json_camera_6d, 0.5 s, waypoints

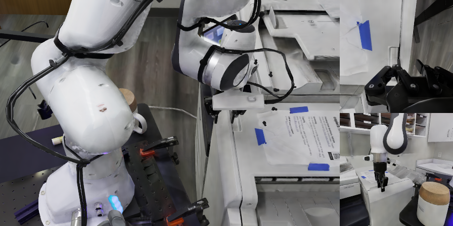R 169 20 1106, 0 68 74, -100 1 -1, 47. Camera 839, 0 -67 -74
{"arm": {"position": [0.169, 0.020, 1.106], "rotation": [0.017, 0.736, -0.677, -1.000, 0.011, -0.014], "gripper": 0.047}}

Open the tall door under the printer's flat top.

{"arm": {"position": [0.102, 0.029, 1.109], "rotation": [0.229, 0.720, -0.655, -0.973, 0.167, -0.157], "gripper": 0.046}}
